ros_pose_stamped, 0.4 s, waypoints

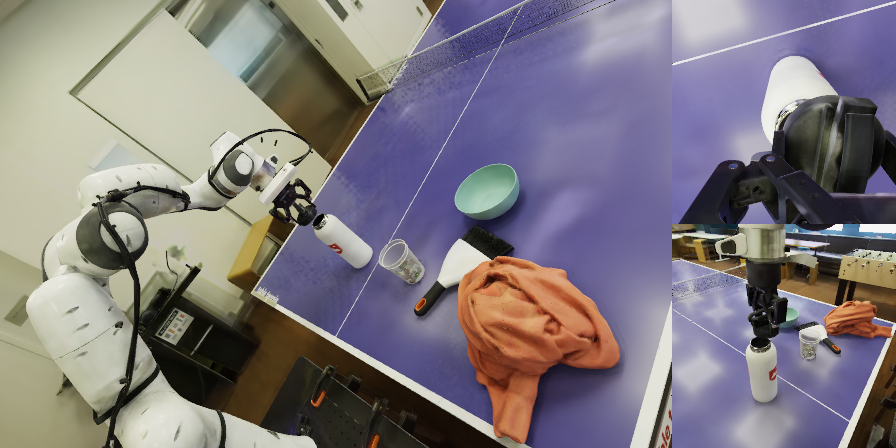R 572 324 281, 0 3 -100, -96 27 0, 68. Camera 249 -692 718, 30 84 -45, 50 -54 -68
pose: {position: {x: 0.5723, y: 0.3236, z: 0.2809}, orientation: {x: -0.604, y: 0.797, z: 0.009, w: 0.010}}
gripper: {position: 0.0678}

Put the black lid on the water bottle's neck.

pose: {position: {x: 0.5863, y: 0.3332, z: 0.2809}, orientation: {x: -0.645, y: 0.764, z: -0.001, w: 0.001}}
gripper: {position: 0.0277}
